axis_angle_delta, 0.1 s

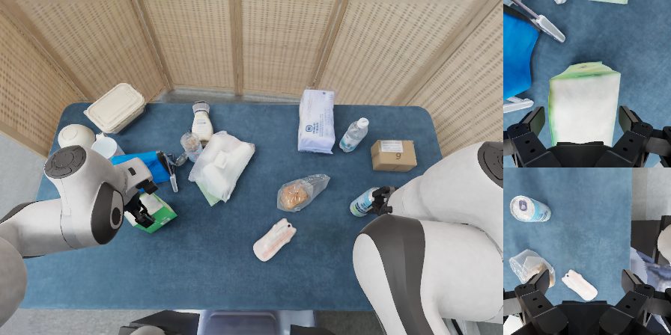R 328 -247 307, -3 0 -100, -100 -2 3, 85. L 370 314 121, 1 -4 -100, -71 -70 2, 85. Camera 215 -4 869, 38 3 -92, 10 -99 1

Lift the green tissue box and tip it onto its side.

left position: 0.1 -0.2 -2.4; rotation: -0.26 0.64 -0.72 1.1
